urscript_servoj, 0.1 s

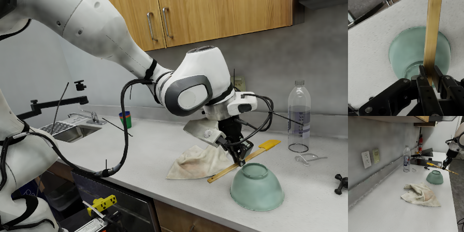R joints -60 5 40 -135 -2 153 -11, 535 -183 150, 23 -4 -97, 13 99 -1, 15. Camera 112 -544 506, 51 80 -32, 80 -57 -17
servoj([-1.0411, 0.0873, 0.6987, -2.3631, -0.0279, 2.6729, -0.1930])
rq_move(211)

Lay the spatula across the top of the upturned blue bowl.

servoj([-1.0309, 0.1031, 0.6959, -2.3419, -0.0438, 2.6389, -0.1532])
rq_move(254)
